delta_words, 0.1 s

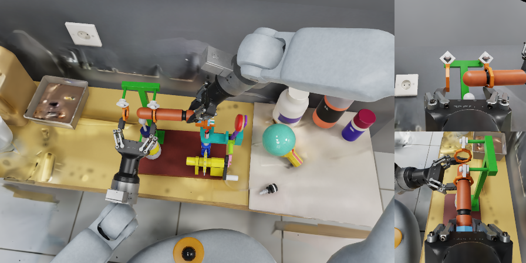R -20 721 422, -49 87 3, 7 0 100, 32. L -158 740 443, 17 -34 92, 98 4 -17, 77. Camera 991, 0 89 46, 100 0 0

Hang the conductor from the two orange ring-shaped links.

R left 12 down 1 away 1 tipaway 0 close 32 L right 0 open 1
